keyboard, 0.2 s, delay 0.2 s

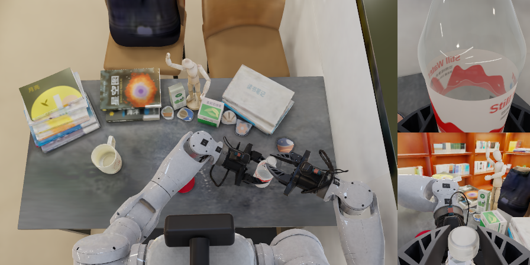R 202 1052 284, -83 23 51, 52 0 85, 31. L 211 1196 276, 90 31 -31, -33 0 -94, 55. Camera 1305, -2 94 34, 100 2 0

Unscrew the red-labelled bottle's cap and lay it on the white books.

R> d1 f1 w8 e2 x31 L> x41
